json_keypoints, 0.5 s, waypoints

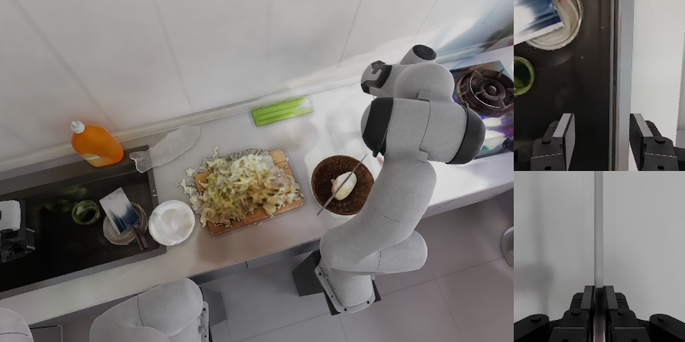R 468 -611 305, 1 2 -100, -11 -99 -2, 6. L 270 560 520, 0 0 -100, -100 0 0, 36. Camera -44 32 1372, 36 -11 -93, -28 -96 0
{"right": {"points": [467.5, -613.2, 425.2, 469.5, -598.1, 305.4, 466.7, -624.3, 305.0]}, "left": {"points": [270.6, 559.3, 640.2, 242.1, 559.8, 520.3, 298.2, 559.8, 520.1]}}

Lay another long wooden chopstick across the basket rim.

{"right": {"points": [364.7, -463.9, 455.4, 370.5, -455.9, 335.4, 357.0, -470.6, 335.4]}, "left": {"points": [270.4, 559.2, 640.0, 241.8, 559.7, 520.1, 298.2, 559.6, 519.9]}}
